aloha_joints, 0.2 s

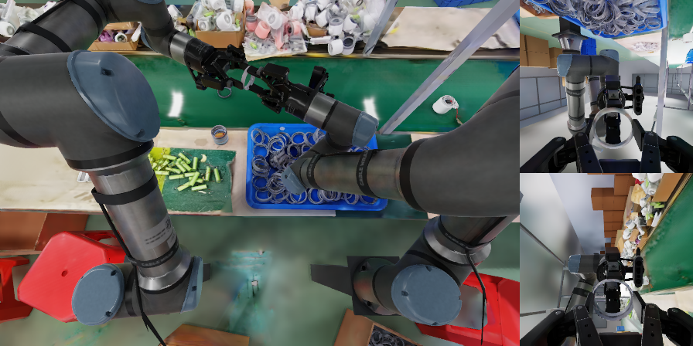R joints -48 -116 -125 62 108 90, 502 30 312, 50 86 0, 0 0 -100, 57. L joints -85 -127 -68 -165 36 0, 508 45 310, -50 -87 0, 87 -50 0, 57. Camera 67 8 756, 37 0 -93, 0 -100 0
[-1.475, -2.219, -1.190, -2.883, 0.620, 0.002, 0.65, -0.837, -2.025, -2.190, 1.077, 1.887, 1.564, 0.65]

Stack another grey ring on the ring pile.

[-1.475, -2.219, -1.189, -2.884, 0.620, 0.002, 0.19, -0.837, -2.025, -2.189, 1.077, 1.887, 1.564, 0.25]
